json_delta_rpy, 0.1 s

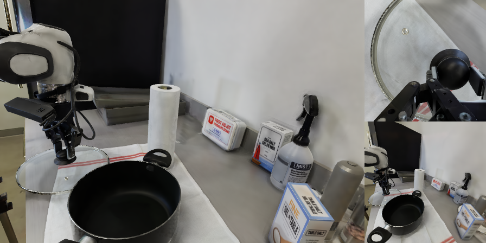R 375 101 86, -2 -1 -100, -54 84 0, 46. Camera 337 -531 448, 54 75 -39, 83 -55 9

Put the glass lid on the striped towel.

{"arm": {"position": {"x": -0.1, "y": 0.0, "z": -3.2}, "grip": 0.07}}
